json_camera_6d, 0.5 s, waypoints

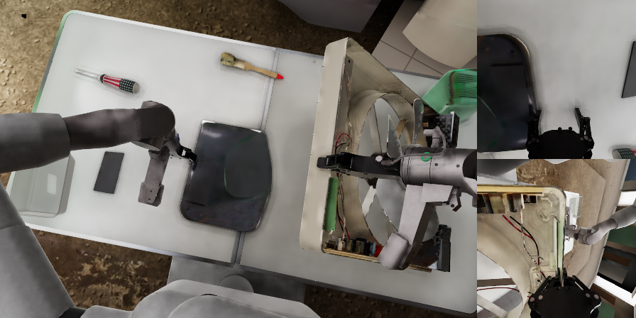R 142 8 666, -71 -6 71, -67 -26 -69, 3. L -162 -10 1030, -2 20 98, -97 -23 3, 70. Camera 1019, 0 -21 -98
{"right": {"position": [0.142, 0.008, 0.666], "rotation": [-0.219, 0.965, -0.142, -0.674, -0.255, -0.693], "gripper": 0.003}, "left": {"position": [-0.162, -0.010, 1.030], "rotation": [-0.235, 0.951, -0.200, -0.972, -0.233, 0.032], "gripper": 0.070}}

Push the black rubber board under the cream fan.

{"right": {"position": [0.143, 0.008, 0.666], "rotation": [-0.219, 0.965, -0.142, -0.672, -0.255, -0.695], "gripper": 0.000}, "left": {"position": [-0.146, 0.004, 1.028], "rotation": [-0.177, 0.963, -0.204, -0.984, -0.178, 0.011], "gripper": 0.070}}
